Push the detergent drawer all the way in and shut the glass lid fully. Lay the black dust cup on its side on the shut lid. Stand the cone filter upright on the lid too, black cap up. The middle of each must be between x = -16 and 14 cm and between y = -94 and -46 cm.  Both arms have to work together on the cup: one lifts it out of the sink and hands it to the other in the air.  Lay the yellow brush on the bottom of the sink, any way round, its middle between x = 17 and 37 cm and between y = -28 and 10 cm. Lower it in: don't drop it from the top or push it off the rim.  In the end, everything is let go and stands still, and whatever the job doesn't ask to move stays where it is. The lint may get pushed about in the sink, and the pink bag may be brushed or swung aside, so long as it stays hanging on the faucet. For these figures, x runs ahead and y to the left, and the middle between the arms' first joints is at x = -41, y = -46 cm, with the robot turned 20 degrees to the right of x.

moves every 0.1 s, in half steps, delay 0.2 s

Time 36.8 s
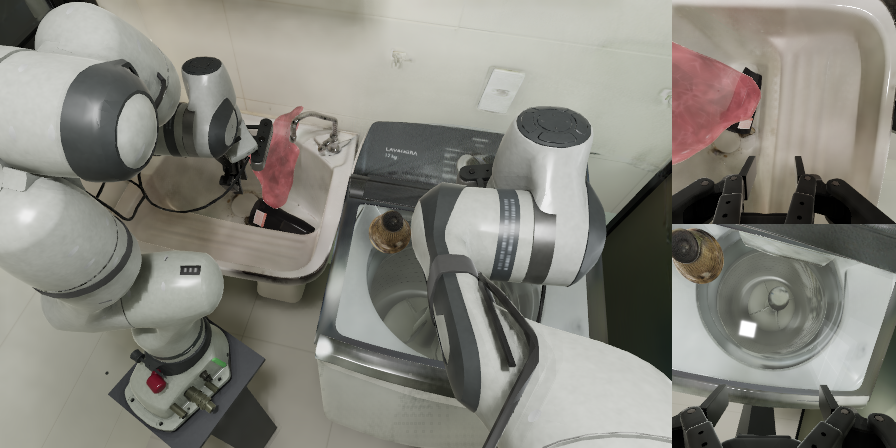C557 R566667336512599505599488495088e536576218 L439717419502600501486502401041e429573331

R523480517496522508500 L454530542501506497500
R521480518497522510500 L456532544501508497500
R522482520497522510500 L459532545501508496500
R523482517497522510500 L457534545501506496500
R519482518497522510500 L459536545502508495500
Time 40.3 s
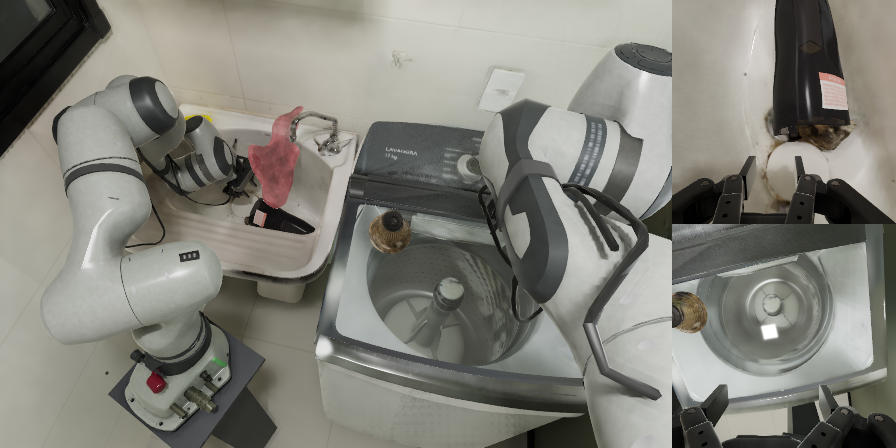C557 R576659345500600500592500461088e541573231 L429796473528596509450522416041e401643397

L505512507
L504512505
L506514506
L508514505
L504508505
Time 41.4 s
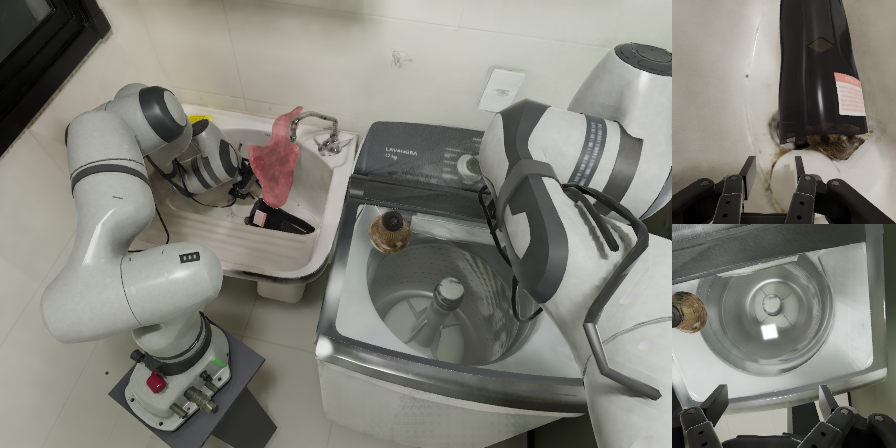C557 R576659345500600500592500461088e541573231 L432800475529595508450522416041e403649398

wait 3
L500516500
L500532500
L501554502
L501564504
L515550499500500494500
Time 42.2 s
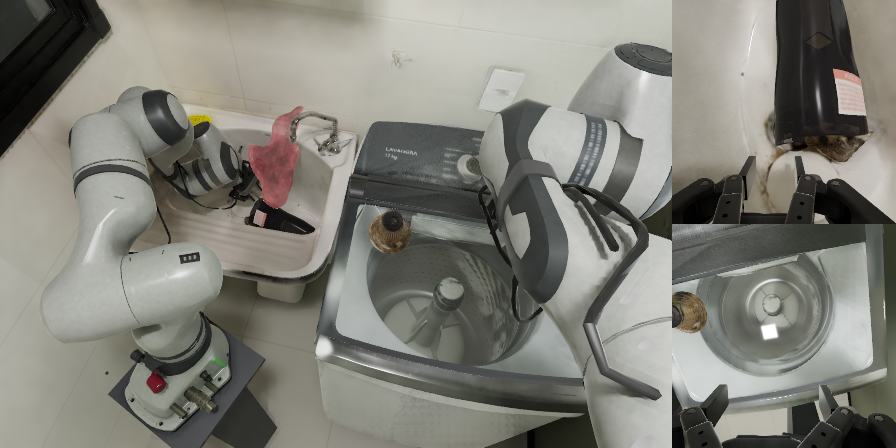C557 R576659345500600500592500461088e541573231 L432806474529596507450522416041e403653398

L527536492497500486500
L536510487493500481500
L532500488492500479500
L521496494496500489460
L509500501501500496460
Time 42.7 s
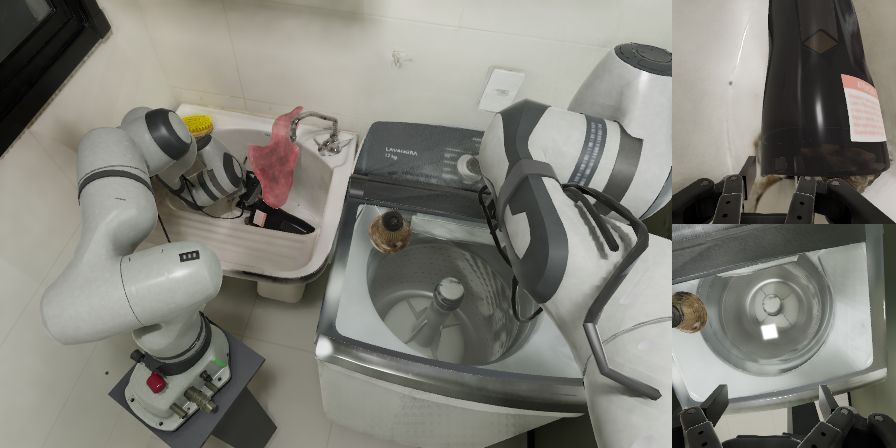C557 R576659345500600500592500461088e541573231 L439813471540592503453523415040e401663397

L501502502502500499462
L501502502502500499472
L501502502502500499483
L501502502500500500486
L501502502500500500486
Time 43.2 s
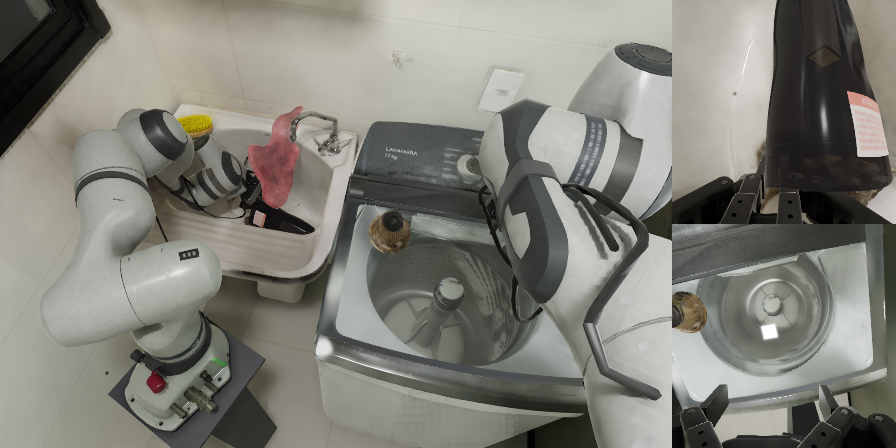C557 R576659345500600500592500461088e541573231 L439813471540591503453523415015e400663397

L501502502500500500486
hold
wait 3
L505494496
L508486493
L509466490
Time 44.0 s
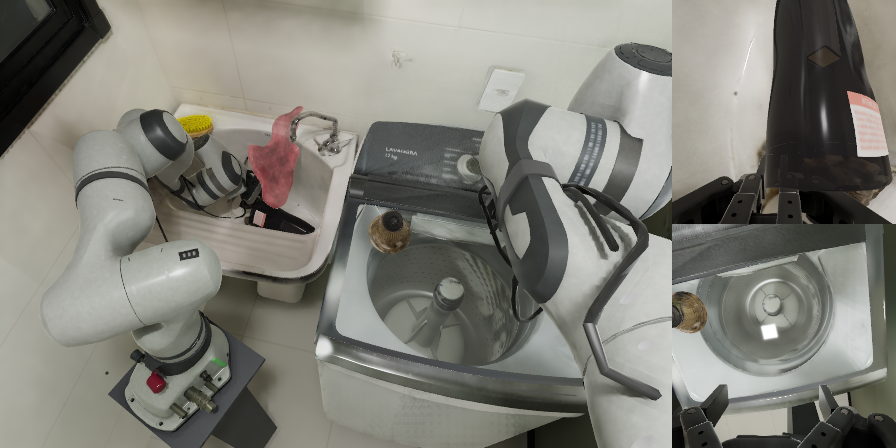C557 R576659345500600500592500461088e541573231 L439813472540591503453524415014e400662397

L506452487
L498442490500500500488
L493444488499500498489
L497464491499500498489
L500484494499500498489
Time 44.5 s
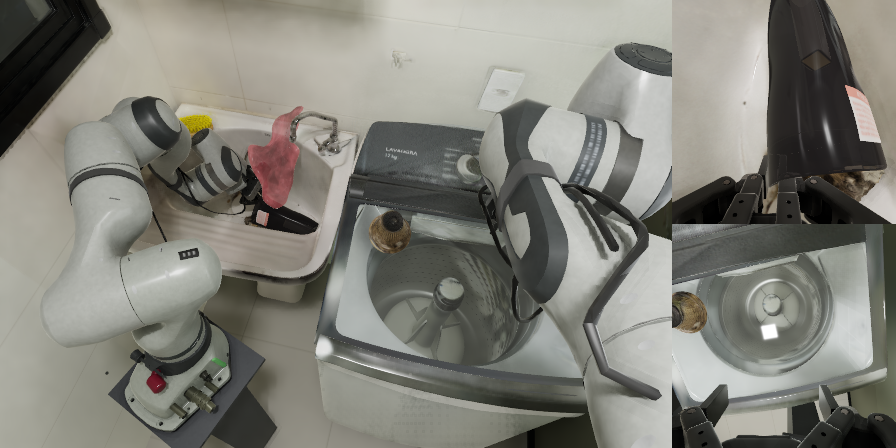C557 R576659345500600500592500461088e541573231 L440804470540592504453524415012e399655397

L503498497
hold
L500494500
L502494499
L501494497
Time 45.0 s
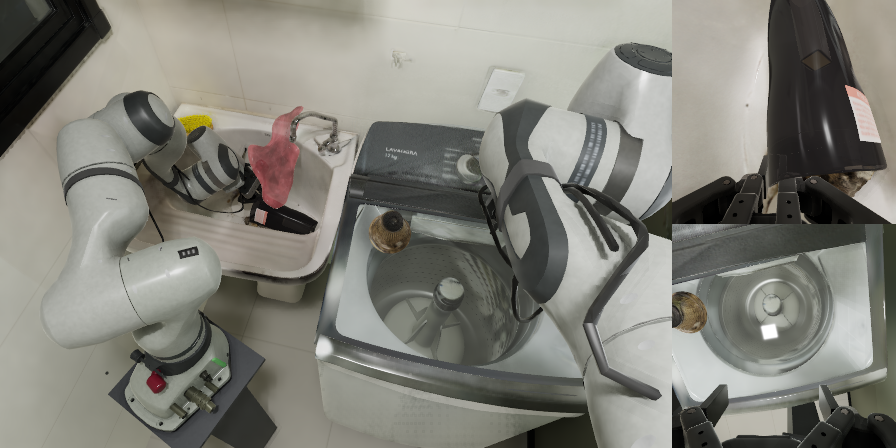C557 R576659345500600500592500461088e541573231 L440802470541591504453524415012e397652397

L499496498
hold
hold
hold
hold
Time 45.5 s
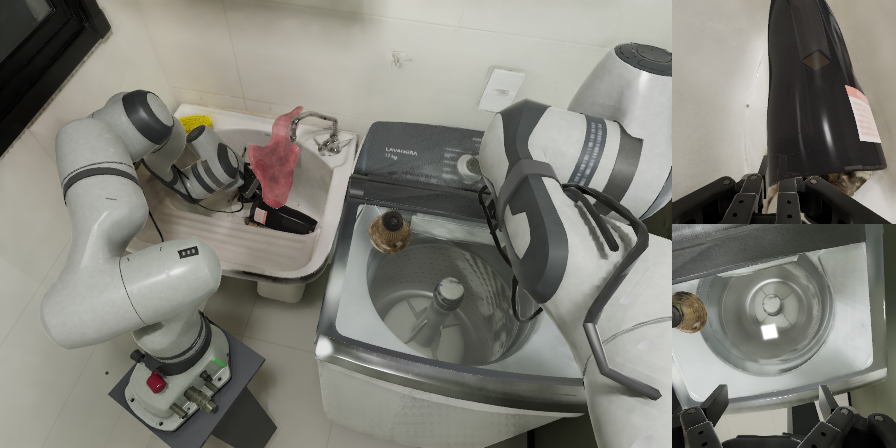C557 R576659345500600500592500461088e541573231 L440802469541591503453524415012e397650397

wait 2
L476484498496494506490
L452470496492490513490
L437456495492488518490
L443458495491488516490
L445464495491488516490
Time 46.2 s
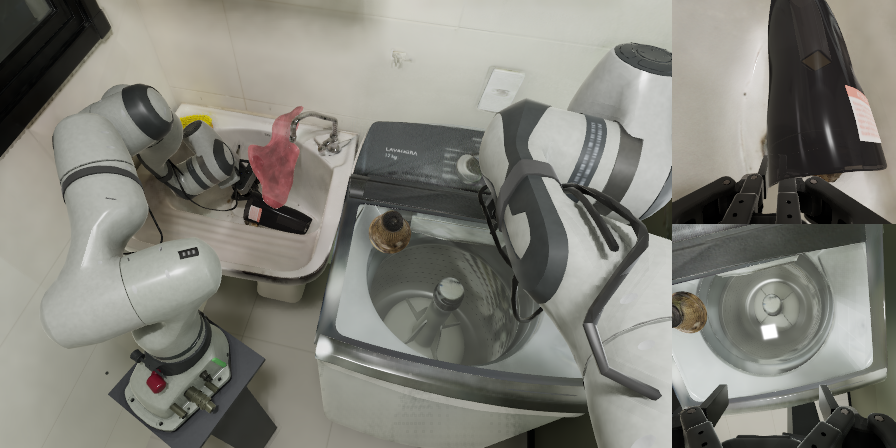C557 R576659345500600500592500461088e541573231 L431796469534594502457517411012e398645396

L462478495495492510490
L466472495495494510490
L460466489495490510490
L442452491493488515490
L466464493495494510490
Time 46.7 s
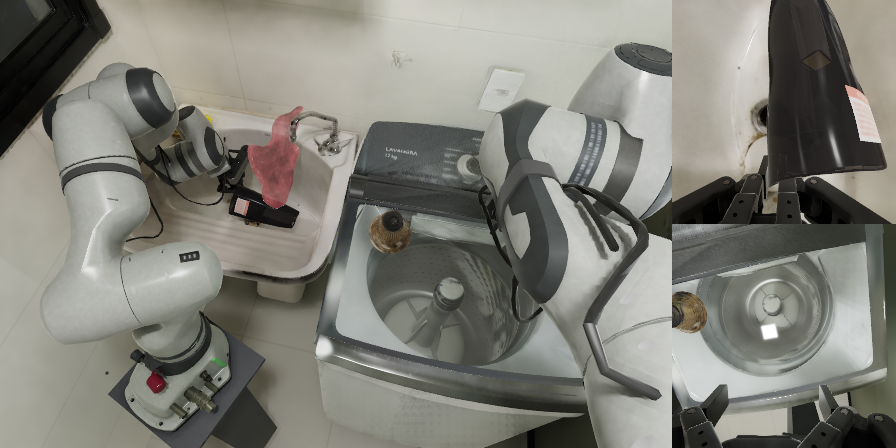C557 R576659345500600500592500461088e541573231 L419788468524597499464508407012e402633396

L473470491497494510490
L467464486500490511490
L451444482498490513490
L472458487499496509490
L481466483499496509490
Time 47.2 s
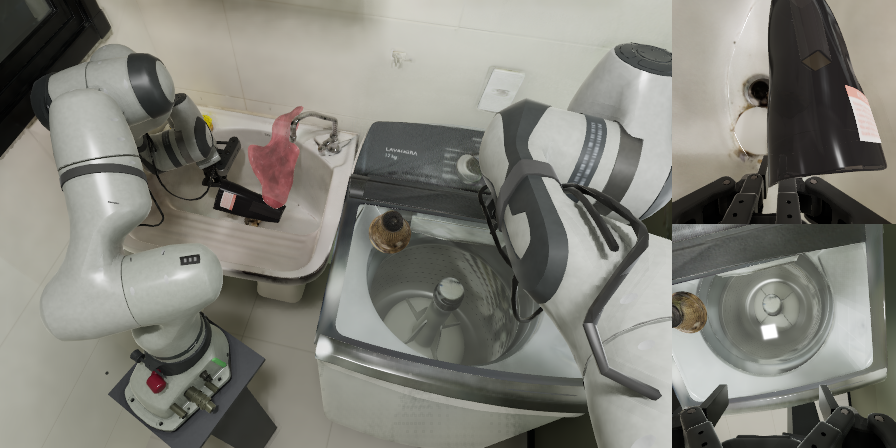C557 R576659345500600500592500461088e541573231 L409776465514599498472502404012e405622392

L476460481501494508490
L463436475502494510490
L477454483500496506490
L486464479500496506490
L487458477500496506490
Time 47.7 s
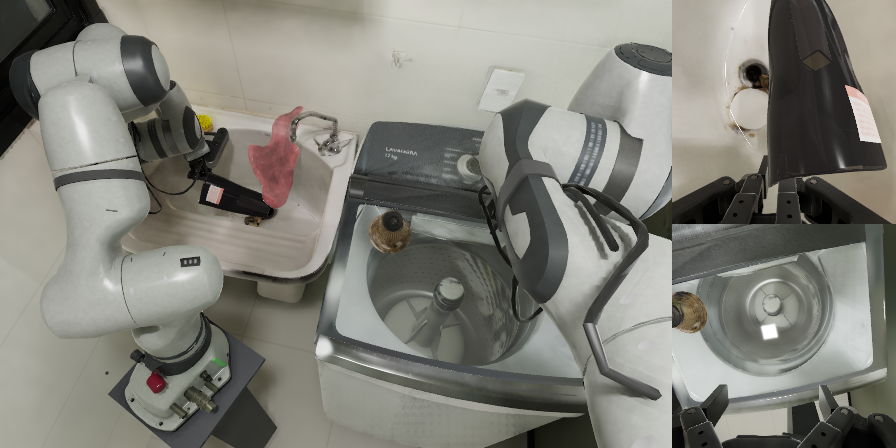C557 R576659345500600500592500461088e541573231 L402764460508600498476500403012e408608386

L478434470501496508490
L484452478
L492462479
L495458474
L490434465501500504490
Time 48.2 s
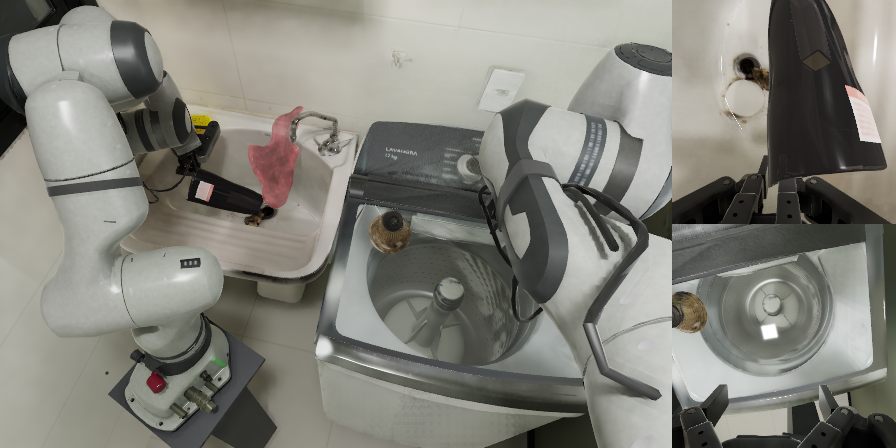C557 R576659345500600500592500461088e541573231 L399754454505600499479500402012e411598378

L493452475
L498462477
L499456475
L495432463
L497452474
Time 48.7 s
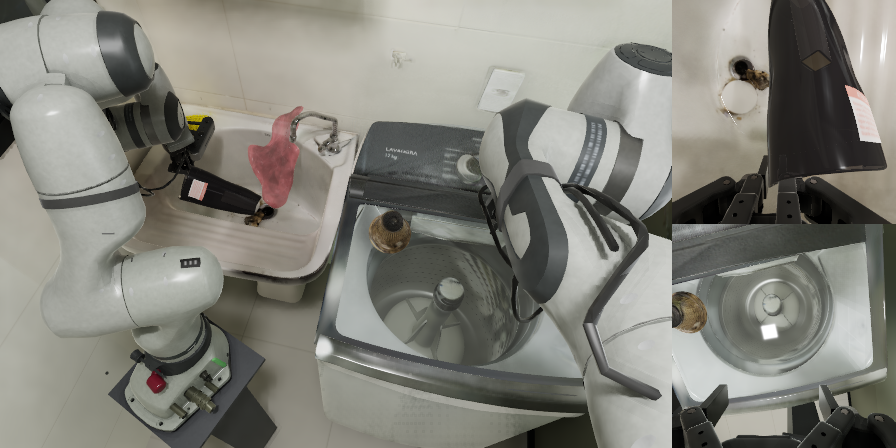C557 R576659345500600500592500461088e541573231 L398741447503600499479500402012e413590369

L506462481
L512456481
L513430472
L507450478
L516462486
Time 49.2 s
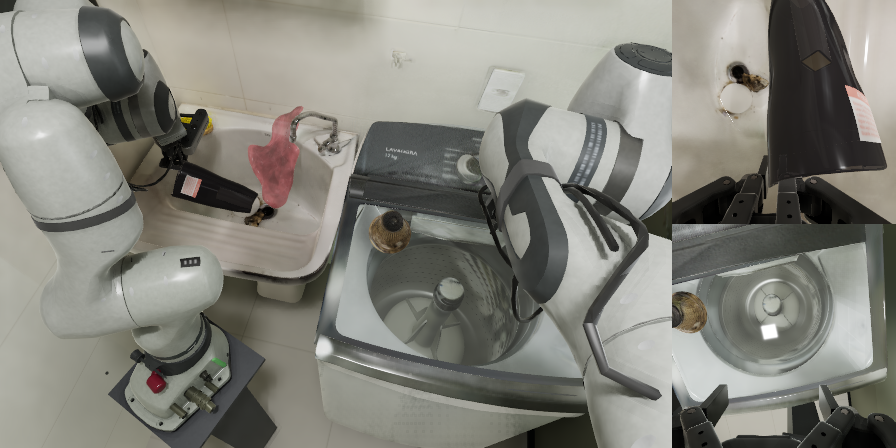C557 R576659345500600500592500461088e541573231 L399726440503600499479500402012e416581357

L525458487
L532434482
L520452484
L522464490
L531458493
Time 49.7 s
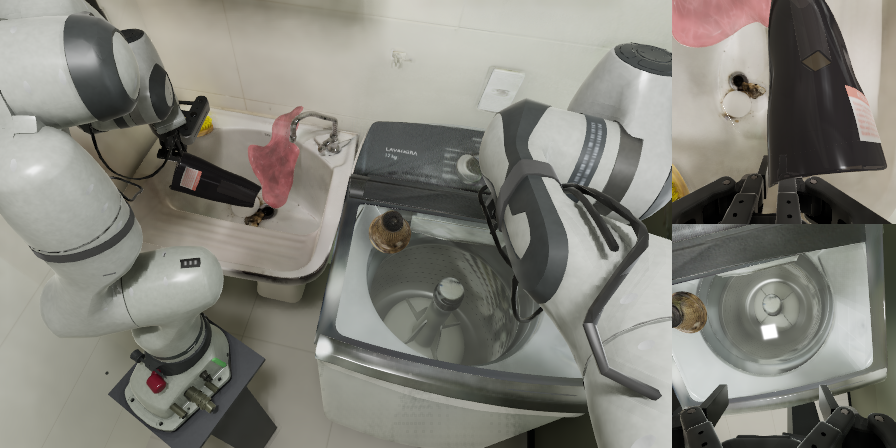C557 R576659345500600500592500461088e541573231 L404713435503600499479500402012e420575342

L543434489
L526454489
L524466489
L533462490501498497490
L546438487
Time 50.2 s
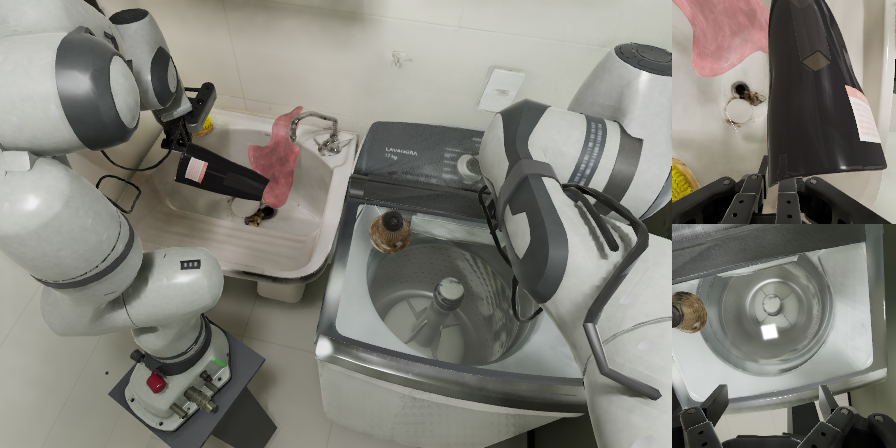C557 R576659345500600500592500461088e541573231 L411703432503600499479500402012e424572331

L530456489
L530472489
L542472487499498498490
L555458480501496497490
R491502512498510501500 L553458476501496497490
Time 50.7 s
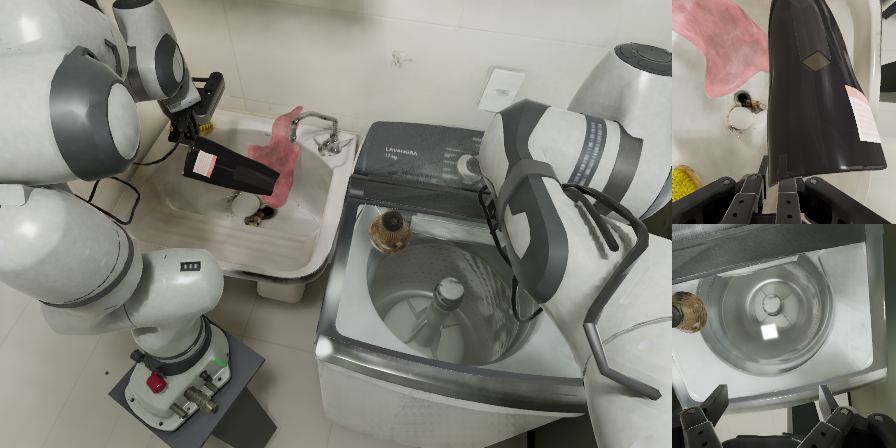C557 R576659345500600500592500461088e542572232 L421693429504600499480500402012e427572322

R482502526497518503500 L553472476501496496490
R469504543494526506500 L560480478500496494490
R466506553495534508500 L562480477502496495490
R465504555495536508500 L561484474502496495490
R463504552494536506500 L563488473501494496490
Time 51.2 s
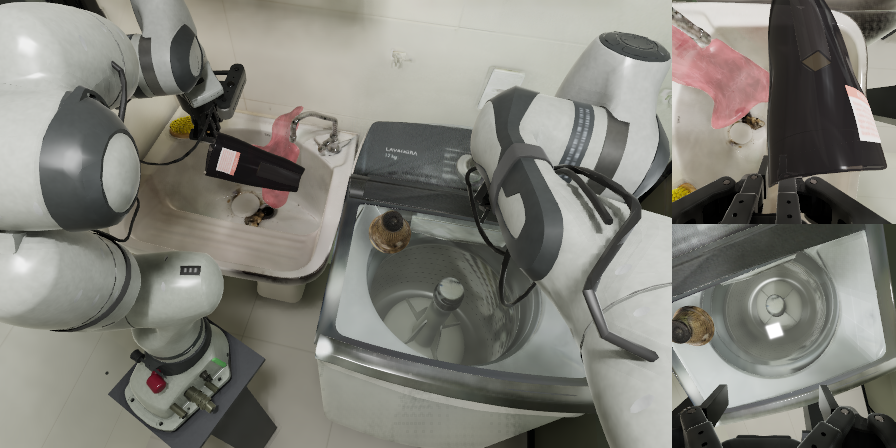C557 R571660352496600498582502443088e545572238 L436685422508600500484501401012e429572311

R463502550494536506500 L563490475500494494490
R464504553495536508500 L564490477502496493490
R464504553495536508500 L563488475502496493490
R464504553495536508500 L563488473502494495490
R462504552494536506500 L563488475500494494490
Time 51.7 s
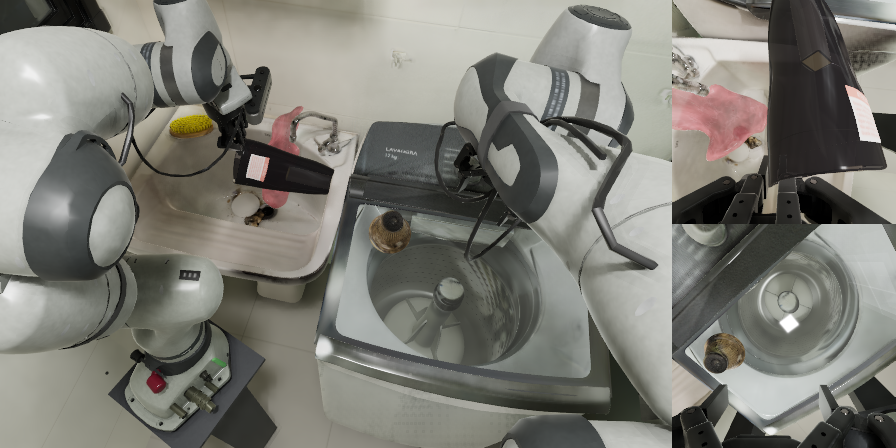C557 R561662365489599495558503419088e551573251 L452683415513599501488502401012e430574303

R462504552495536508500 L563490473500494494490
R458506554495534508500 L561490476500494494490
R457504556495532508500 L563490475502494495490
R451506554496526506500 L565488474502494495490
R451506552497524503500 L563488475502494493490
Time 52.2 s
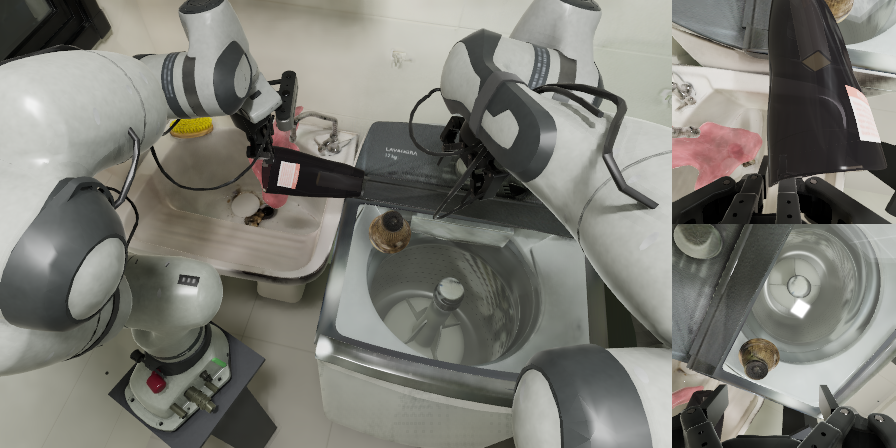C557 R551663379480598495528501404088e557576262 L468681407518598501494502400012e429575296

R472504529498512501500 L538492486
R474504522500504500500 L531494491
R473502520501504502500 L535494490501498497490
R463506526501504502500 L546492485502496495490
R481506518 L525492493
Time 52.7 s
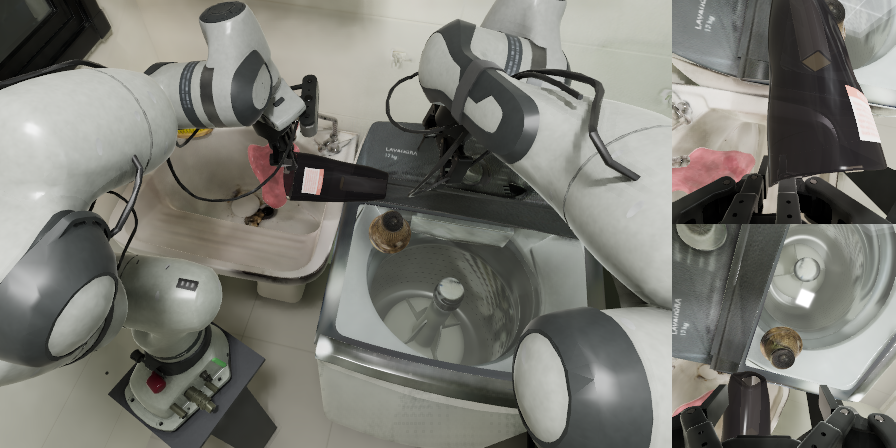C557 R541664387478597496517500401088e559579270 L480679402521598502497502400012e429576292

R488502513 L516494496
R485500512 L519494495501498497490
R479502512 L525494493
R485504512 L519494495
R491502510 L516496496
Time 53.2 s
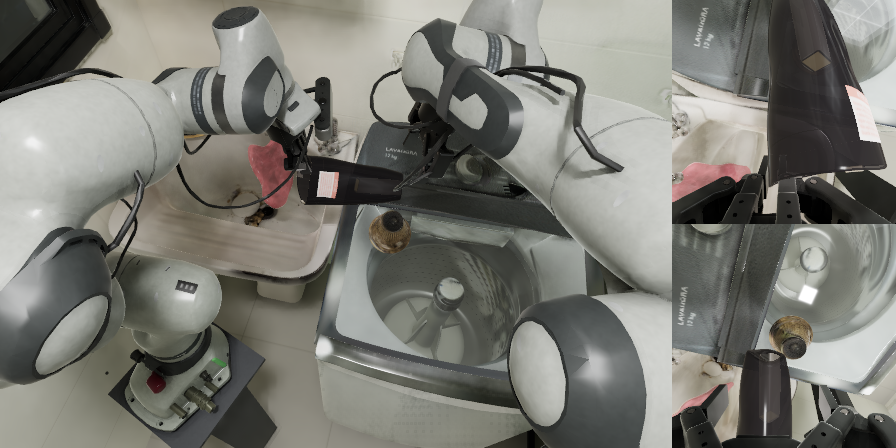C557 R535665390478597497516500401088e559580273 L485678400523597503499503400012e428577291

R489502510 L518494498501498497490
R488502509 L518494498
R489502510 L516494498
R494502506 L511494500
R498500505 L507494502
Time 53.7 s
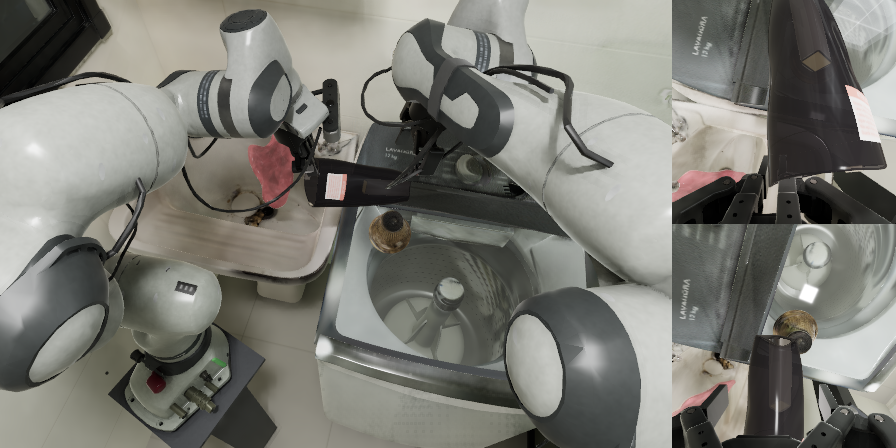C557 R533666392478597497516500401088e559581275 L488678398524597503500503400012e428577290

L503496503
L503496503
L503496503
L503496503
L503496501
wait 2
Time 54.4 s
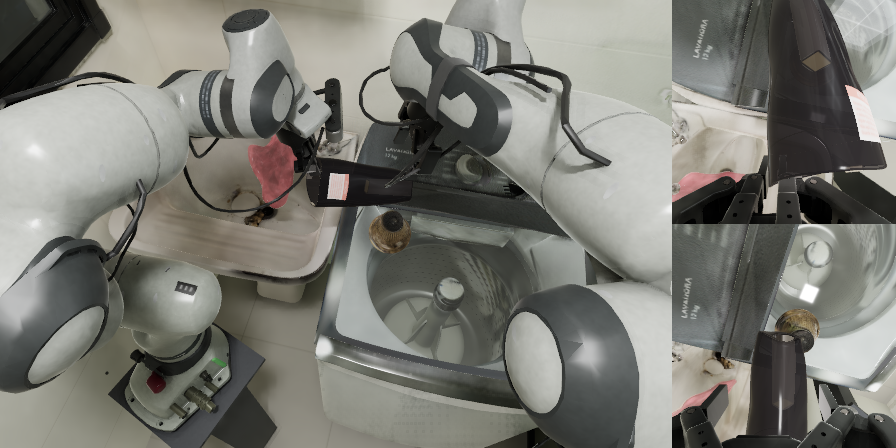C557 R532666392478597497516500401088e559582276 L489678398524597504500504400012e428577290

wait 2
R499516498
R497530499499502503500
R493548498
R489550500
R490530497
R493524498
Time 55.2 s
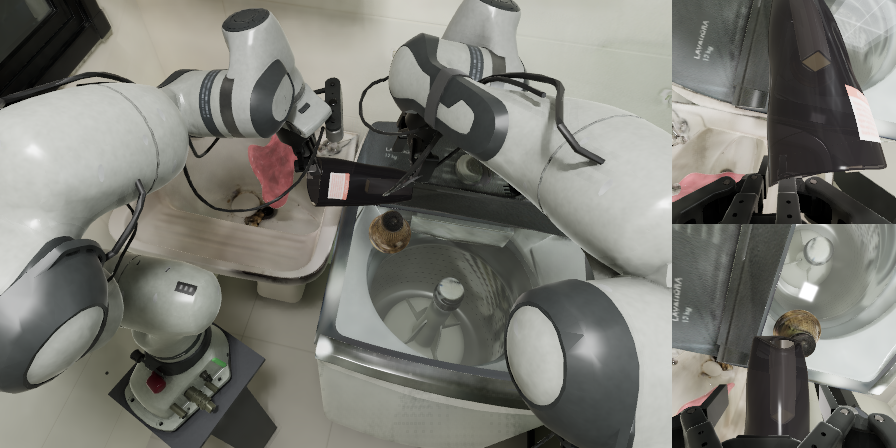C557 R531675392476597496515500401088e560583277 L489677398524597504500504400012e428577290

R495522498
R493530498
R496520501
R498512501
R497512499
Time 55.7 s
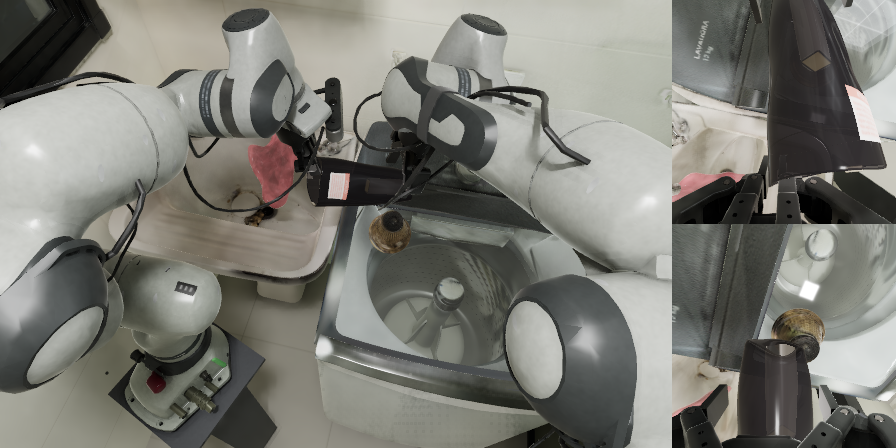C557 R529680392476597496515500401088e560583278 L489677398524597504500504400012e428577290

R496516499
R496516499
R497514499
R497514499
R498512501
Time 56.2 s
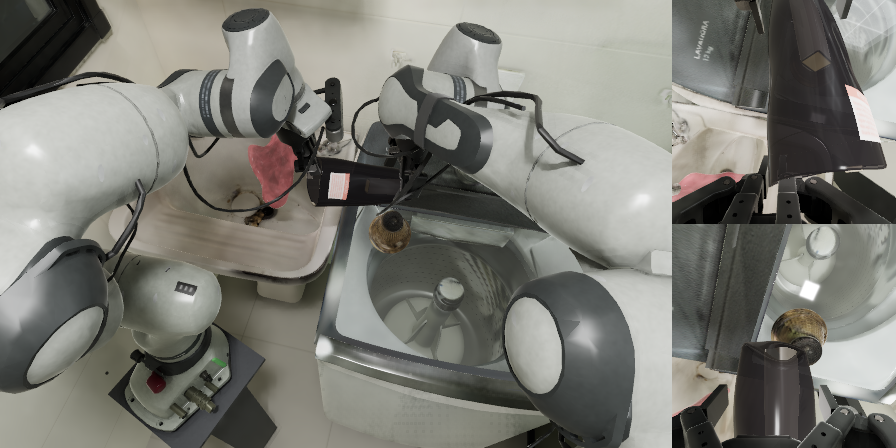C557 R529684392476597496515500401088e560584279 L489677398524597504500504400012e428577290

R498506501501500502460
R500502500501500502460
R499500498500500500460
R499500498500500500460
R499500498500500500460
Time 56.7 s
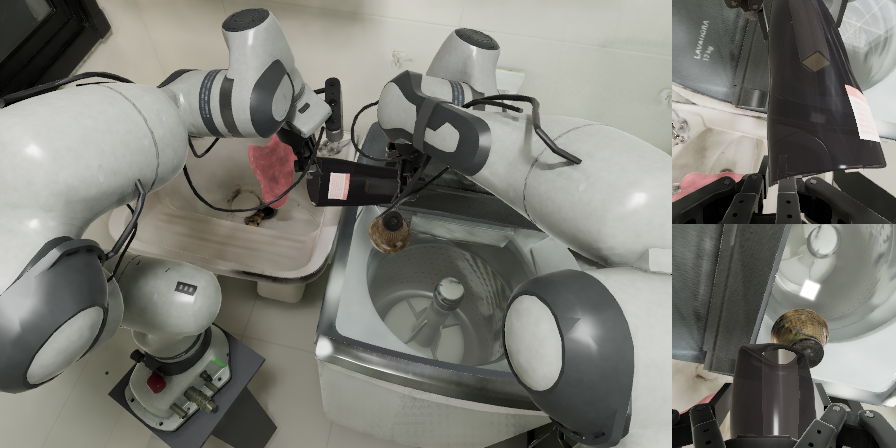C557 R528685392476597496515500401079e561584280 L489677398524597504500504400012e428577290

R499500498500500500460
hold
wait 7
L500500500499500498527
L500500500499500498527
L500500500499500498526
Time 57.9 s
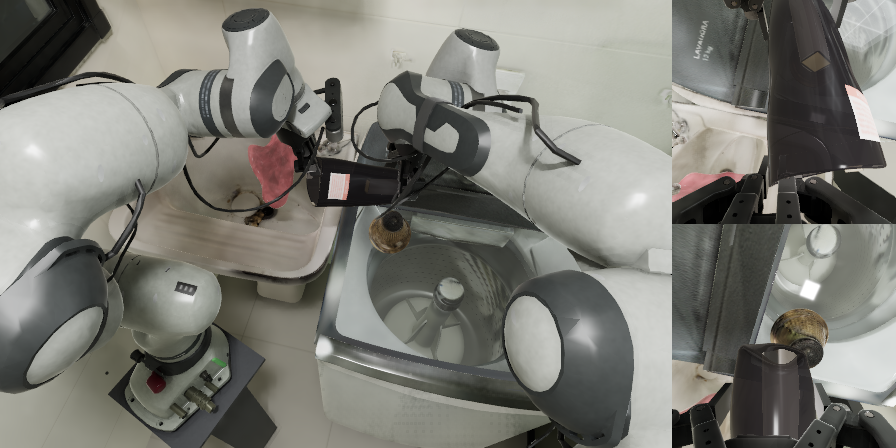C557 R528685392476597496515500401079e560584279 L489677398524597504500504400012e428577290

R503498501 L500502500500500500517
R503498503 L500502500500500500507
hold
hold
hold
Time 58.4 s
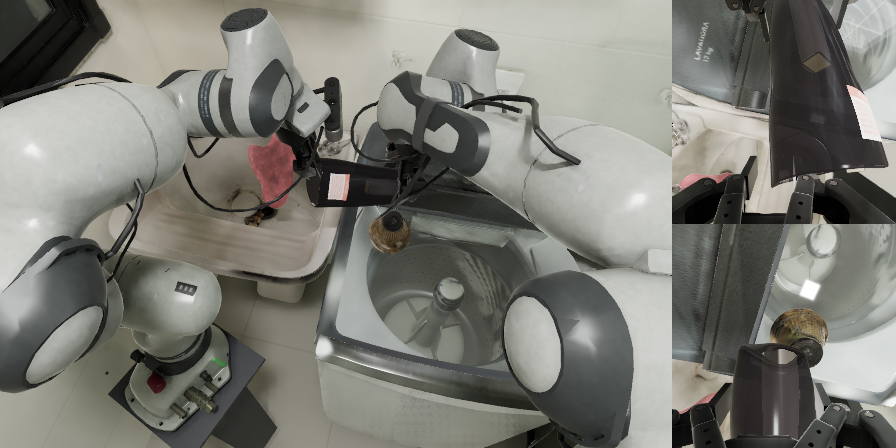C557 R528685392476597496515500401079e561584279 L489677398525597504500504400038e427578289

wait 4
L484498497
L468496495
R517502494504492501490 L444492497
R533502490506484500490 L434492500
R553504483511478500490 L433500514497498499500
R557504481515472501490 L439506524495498498500
R563506479517470500490 L442508534
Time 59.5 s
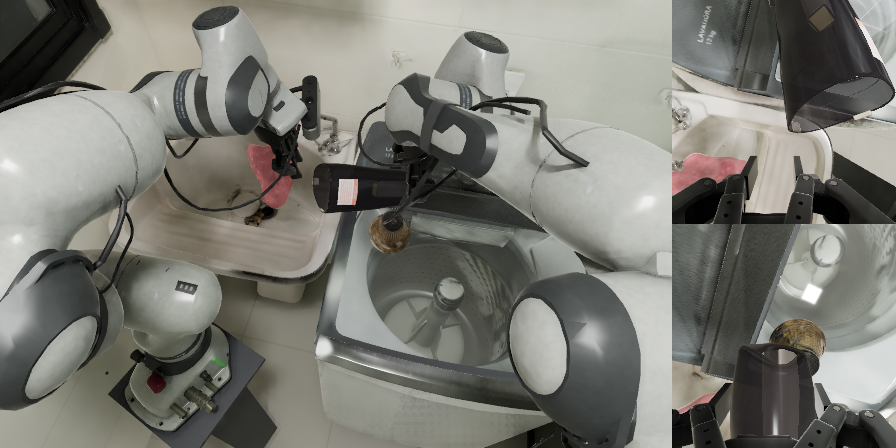C557 R535686390477597498526504403079e562583277 L477677399526597503501503400038e426578287

R562506477515470501490 L443508538495500498500
R560506478515470501490 L445506537
R561508480517470500490 L443508536495500498500
R558512479517468500490 L445506535495500498500
R554514478517468500490 L445506535495500498500
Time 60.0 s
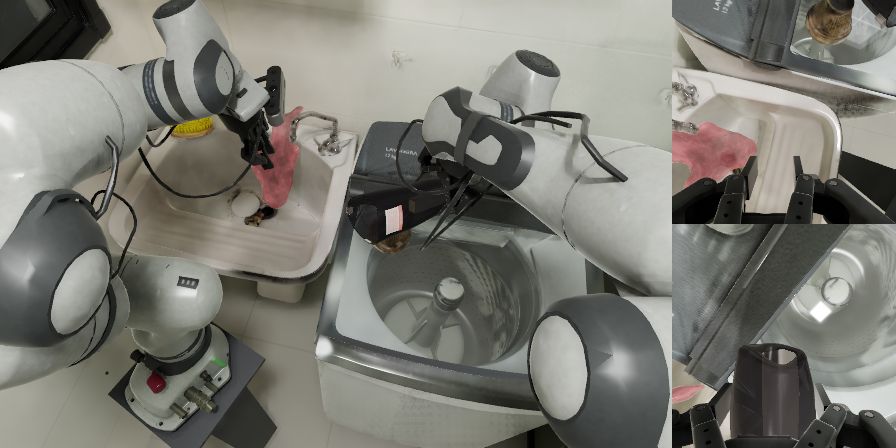C557 R552687385477597505552517416079e563580270 L462679408528596500503500400038e426575296

R551516477517468500490 L445506535495500498500
R547520477517468500490 L445508535
R541524479517468500490 L443508538495500498500
R538526482518468502490 L445508537
R537534480517468500490 L446510539496500499500
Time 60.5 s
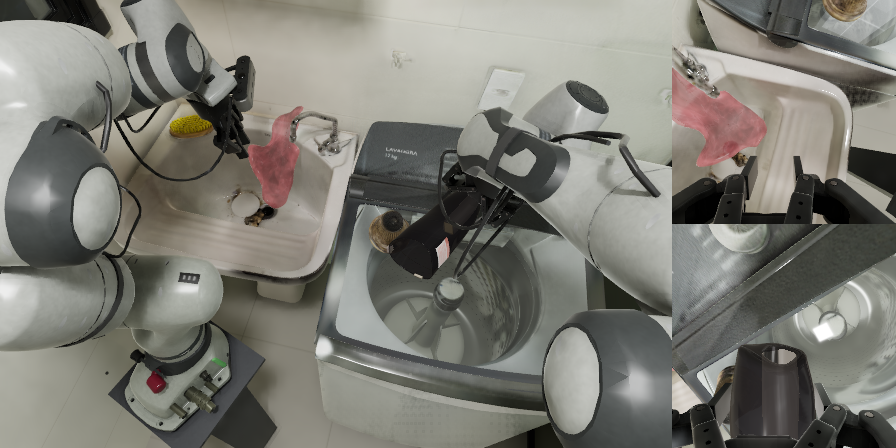C557 R565692380474596512575527440079e565578266 L447682418530595497503496400038e426573308

R538540482515470501490 L448510538
R531552491511482500490 L449514542497498499500
R525560499505492502490 L449514542498498501500
R514556503 L452516543499498503505
R508544504 L455518546499498504505
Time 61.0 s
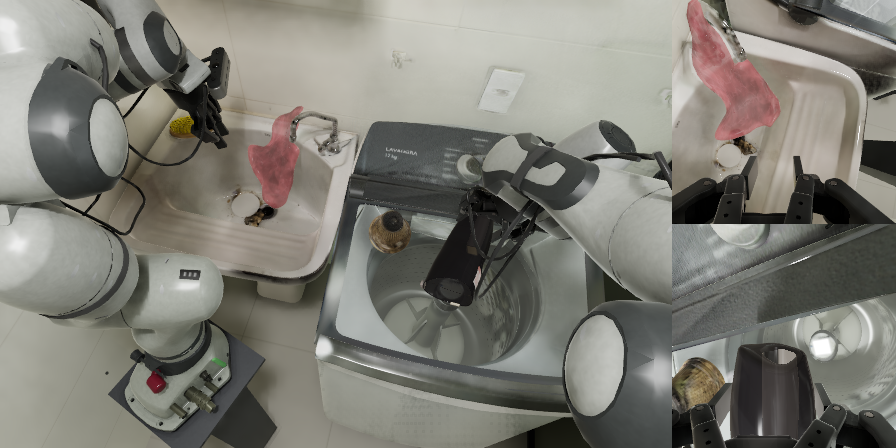C557 R574704377470594516585534460079e569579267 L433686428531595495505494400038e424572322

R503518503 L458520547501498504506
R501504502 L456522548502498506500
R502498499501500497514 L458524549502498506505
R501500497499500498509 L460524549503496508500
R501500497499500498509 L463526552505496507508
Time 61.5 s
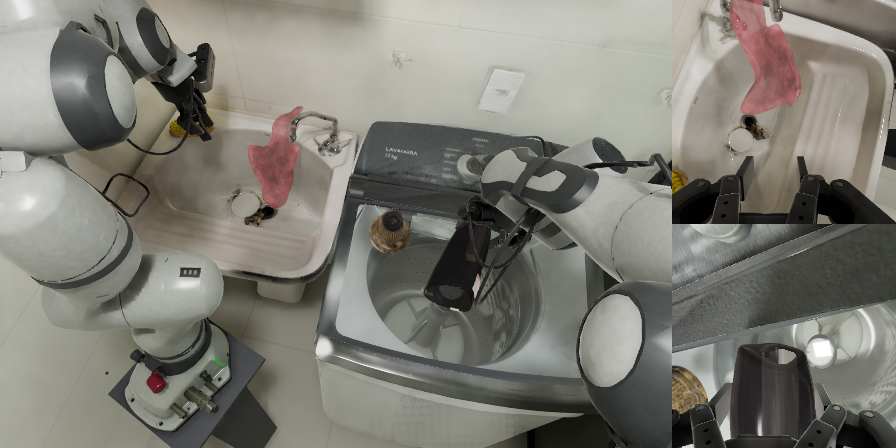C557 R575710377470594517585534460079e573582271 L422692440526596497508495400046e422573335

R503500497500500500505 L465526551505496509500
L467528550503496509507
L465530551503496509500
R505480496 L468530552505496509507
R511460494 L466530553505496509500
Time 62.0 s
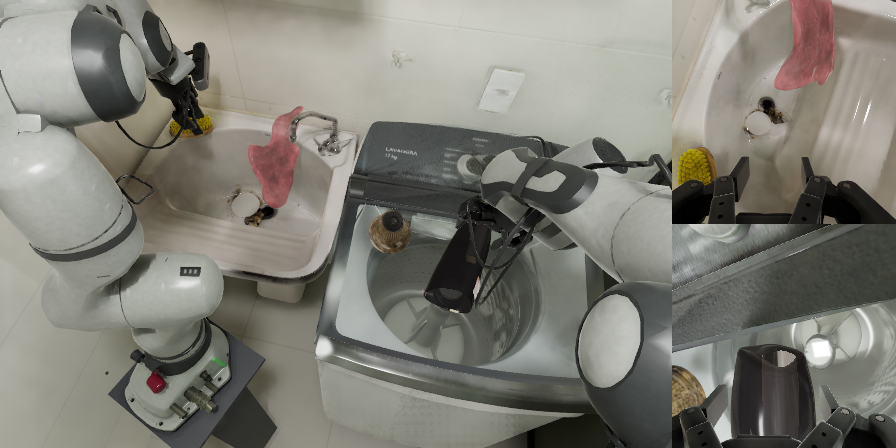C557 R575710377471594516585533460088e572581269 L413700453519598502512500401057e421577348

R517438488 L470526547503496509507
R516434486 L471524544503496509500
R511450490 L480516533505496507500
R500450489 L481516530504496505504
R491442488 L477516532502498506505
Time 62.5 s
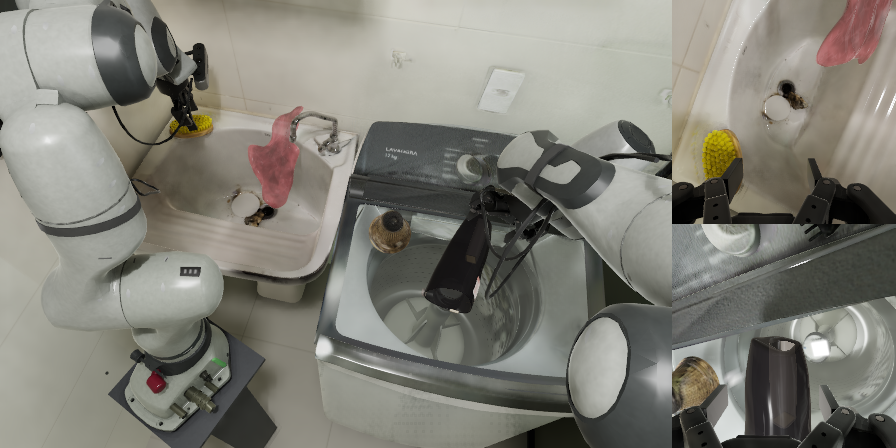C557 R579696374471594517586533460088e566577263 L406707465511599507516505401065e419582359

R490430484 L475518537502498506500
R483432483 L479518535502496506500
R477440485 L480516533505496507500
R476438485 L478516533503498508500
R485458488 L485512523
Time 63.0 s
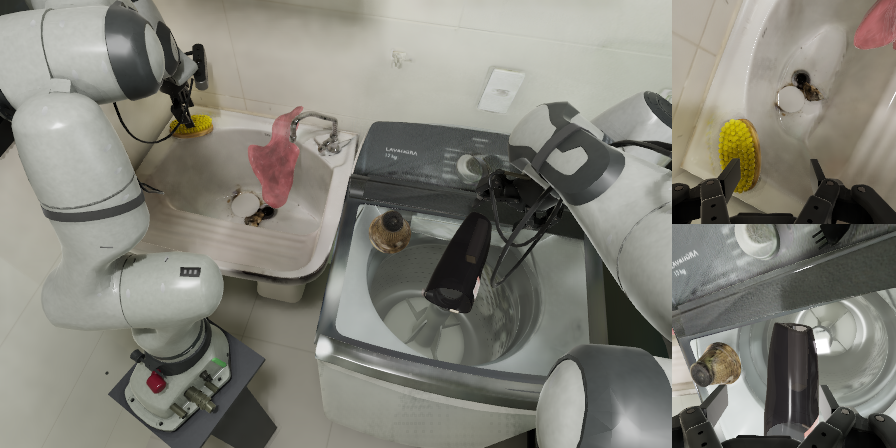C557 R575680371471594517586534461088e558574256 L401712473506599510518509402070e419586366

R494486496 L482514528502498506508
R503508501 L479514531504496505508
R503506503 L478518533505496507506
L488512519
L490504514
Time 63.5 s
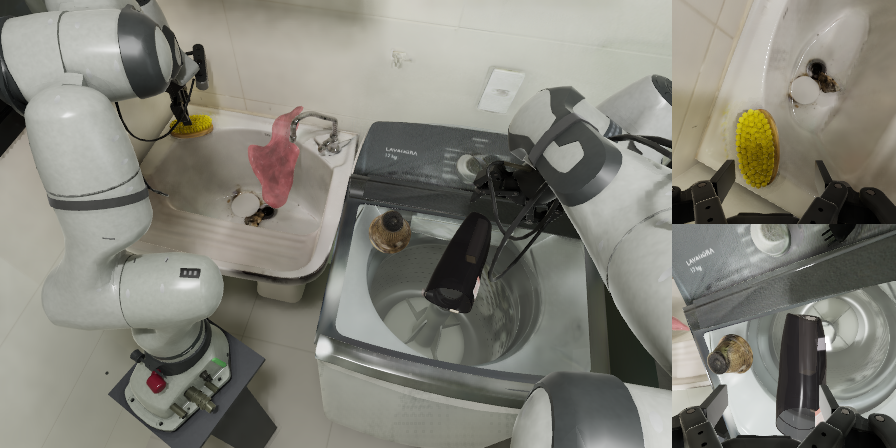C557 R573675370471594516585534460088e554573252 L396718481500599513519513403078e418591372

L488504515501498502500
L485508518
L491508516501498504500
L492502513
L491502512
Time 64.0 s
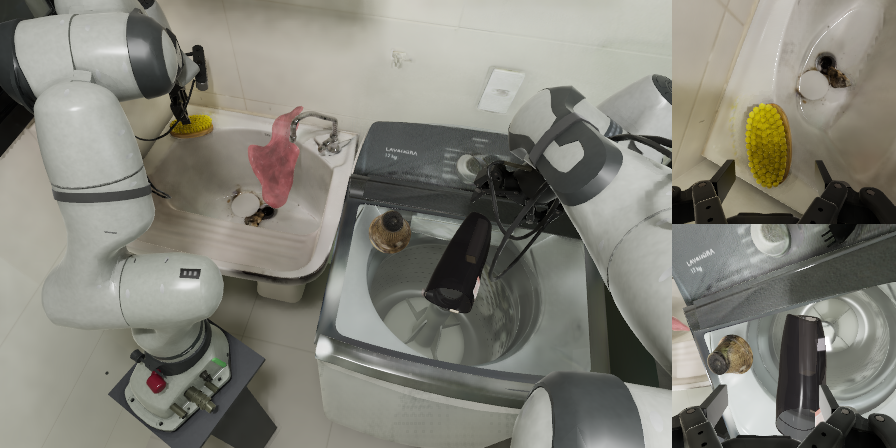C557 R573674370471594517585534460088e554573252 L394719484498599514520514403078e418594375

L490506512501500502500
L491506510
L496502506
L497496503
L496496501
